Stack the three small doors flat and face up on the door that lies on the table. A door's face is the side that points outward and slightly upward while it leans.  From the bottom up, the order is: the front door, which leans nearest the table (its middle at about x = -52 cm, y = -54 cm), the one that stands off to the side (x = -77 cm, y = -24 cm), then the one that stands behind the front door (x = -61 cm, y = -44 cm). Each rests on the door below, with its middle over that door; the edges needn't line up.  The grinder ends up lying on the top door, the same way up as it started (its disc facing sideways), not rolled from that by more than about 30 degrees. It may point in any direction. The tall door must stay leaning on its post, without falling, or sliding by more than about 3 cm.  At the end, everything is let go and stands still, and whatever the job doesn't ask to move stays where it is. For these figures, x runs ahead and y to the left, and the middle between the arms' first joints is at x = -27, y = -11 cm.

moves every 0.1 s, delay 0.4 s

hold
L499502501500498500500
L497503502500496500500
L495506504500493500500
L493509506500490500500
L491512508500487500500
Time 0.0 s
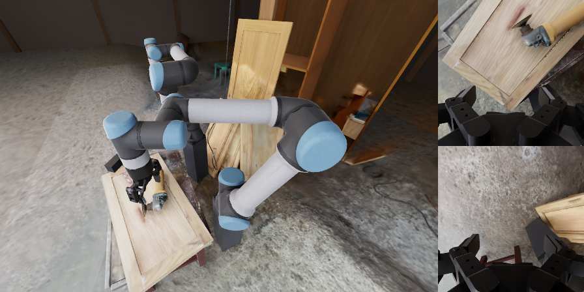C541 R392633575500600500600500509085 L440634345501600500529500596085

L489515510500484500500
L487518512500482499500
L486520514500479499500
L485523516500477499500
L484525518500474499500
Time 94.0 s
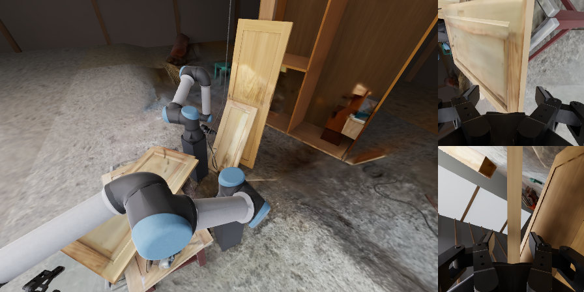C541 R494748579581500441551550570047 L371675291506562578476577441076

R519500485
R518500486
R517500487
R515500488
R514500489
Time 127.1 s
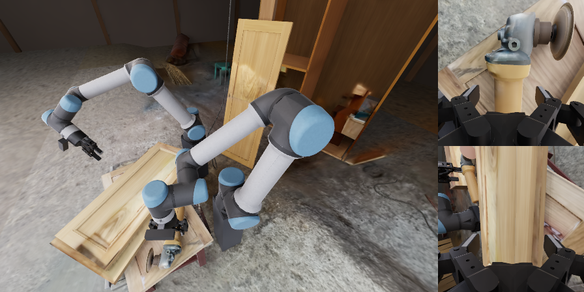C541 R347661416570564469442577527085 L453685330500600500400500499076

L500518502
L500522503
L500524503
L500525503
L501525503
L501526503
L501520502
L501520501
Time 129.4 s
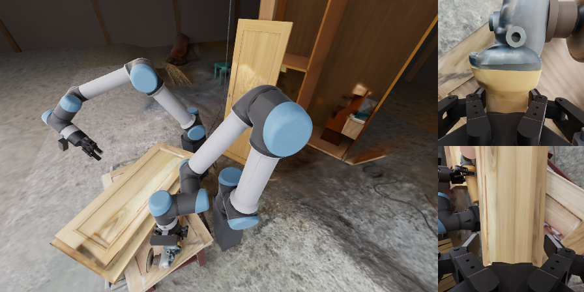C541 R347661416570564469442577527085 L452701332500600500400500500049

hold
L500494500
L500488500
L498467502
L494446503
L491429504
L489417505
L491432504
L493451503
L495469502
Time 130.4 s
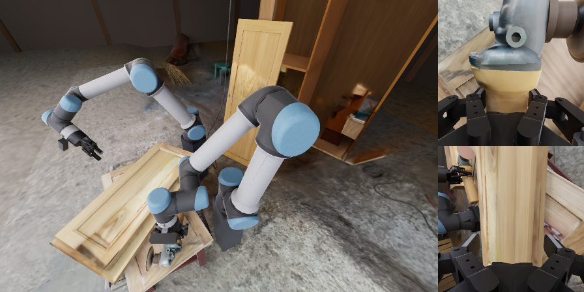C541 R347661416570564469442577527085 L453693332501600500400501500048

L495482501
L495489500
L495492500
L495494500
L496496500
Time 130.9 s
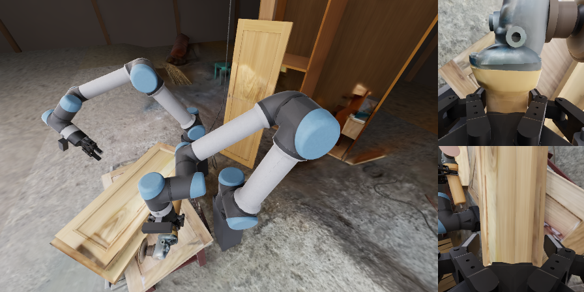C541 R347661416570564469442577527085 L452678333501600500400501500048

L498498500
hold
hold
hold
hold
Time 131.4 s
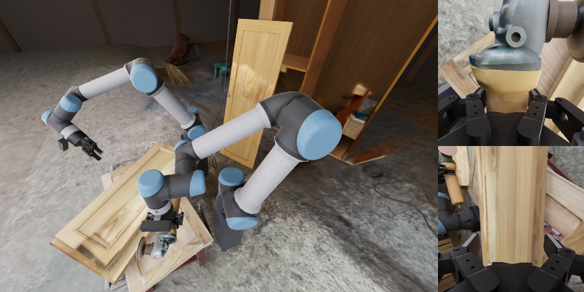C541 R347661416570564469442577527085 L451676333500600500400500500048

L487500505500503499490
L453497519500510499490
L408496545500519499490
L366499578500529500490
L384500571500525500490
L414502557500519500490
L410509576500521500490
L408515592500523499490
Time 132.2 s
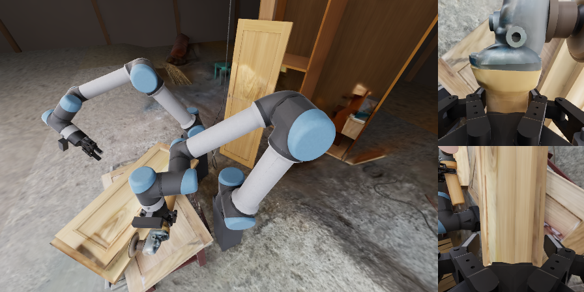C541 R347661416570564469442577527085 L437675339500600500400500510048

L424514580500519499490
L435514575500517500490
L459511551500511500490
L476508532500507500490
L487505517500504500490
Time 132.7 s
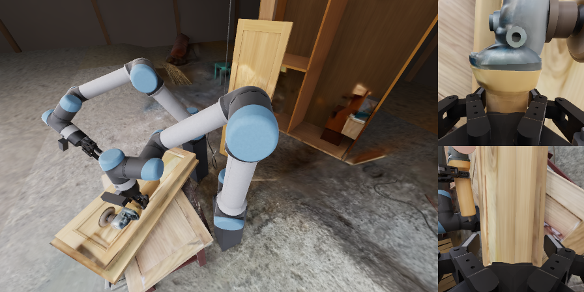C541 R347661416570564469442577527085 L406677362500600500406500533048

L494503508
L497502503
L499501502
hold
hold
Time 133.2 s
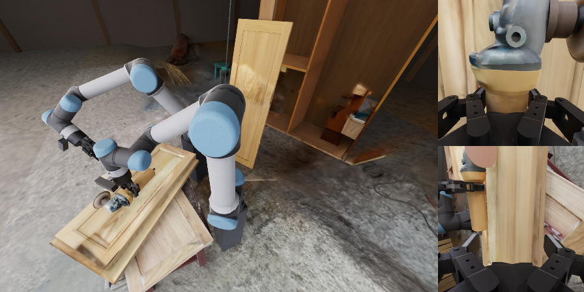C541 R347661416570564469442577527085 L396679374500600500409500542048

hold
L500506499
L500512499
L500518499
L501518499
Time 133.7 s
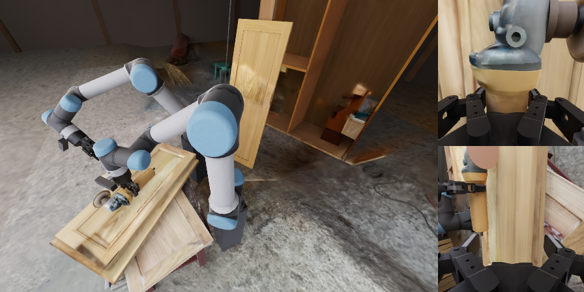C541 R347661416570564469442577527085 L396680375500600500410500543048

L502516499
L502514499
L502510499500500499524
L502507499500500499524
L502504499500500499524
L502503498500500500524
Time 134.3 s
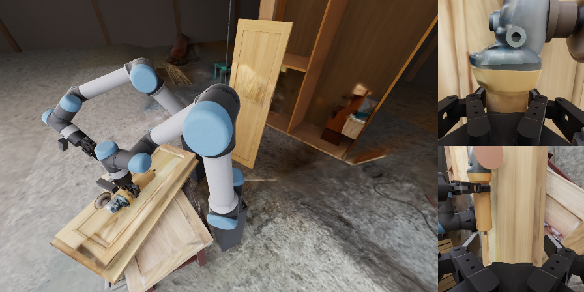C541 R347661416570564469442577527085 L395683375500600500410499543048

L502502498500500500524
L503502498500499500512
L503502498
L503501498
L502501499
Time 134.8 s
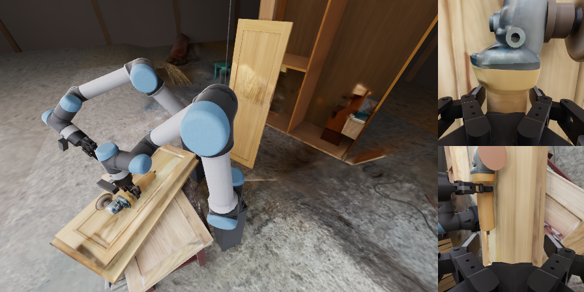C541 R347661416570564469442577527085 L395685375500600500410500543067

hold
hold
hold
hold
L500487500
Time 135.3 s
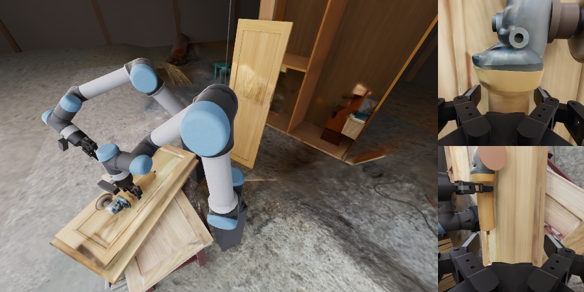C541 R347661416570564469442577527085 L396686375500600500409500542072

L500474500
L499451500
L499432500
L499417500500501500513
L499408500500501500513
L499427500500501500513
L500449500500500500513
L500470500500500500507
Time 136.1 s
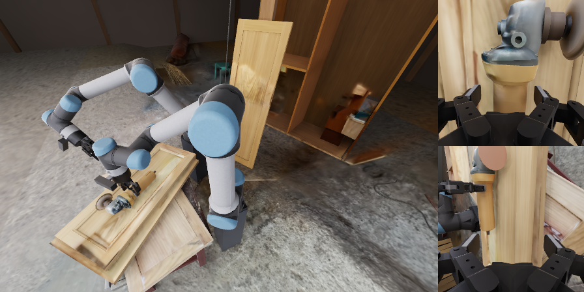C541 R347661416570564469442577527085 L396674375500600500409500542072

L500484500
L499492500
L499496501
L499498501
hold
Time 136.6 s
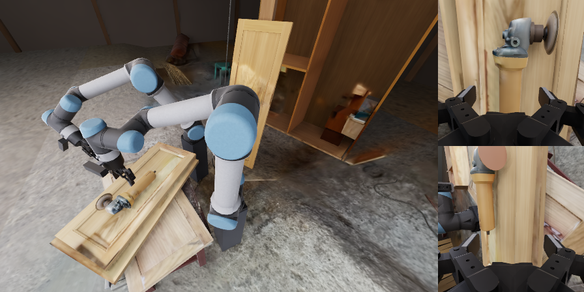C541 R347661416570564469442577527085 L396657375500600500409500542085

hold
hold
hold
hold
hold
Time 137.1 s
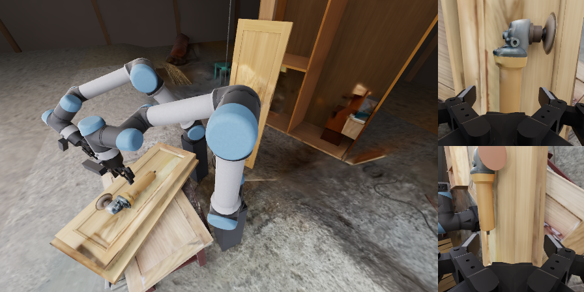C541 R347661416570564469442577527085 L396655375500600500409500542085

hold
hold
hold
hold
hold
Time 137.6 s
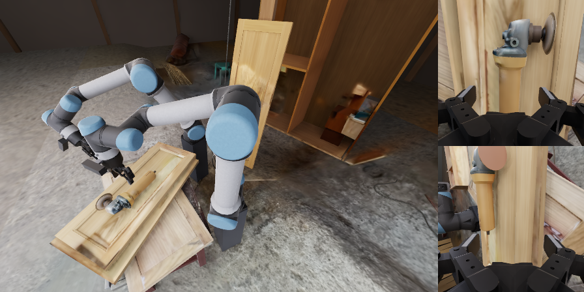C541 R347661416570564469442577527085 L396655375500600500409500542085

hold
hold
hold
hold
hold
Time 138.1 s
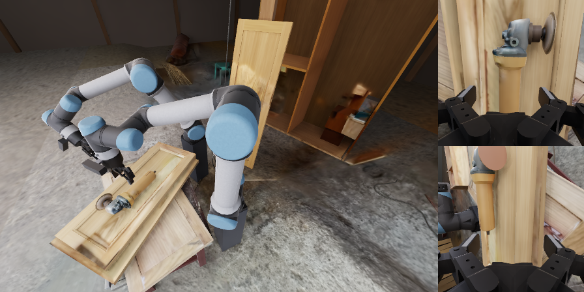C541 R347661416570564469442577527085 L396655375500600500409500542085

done
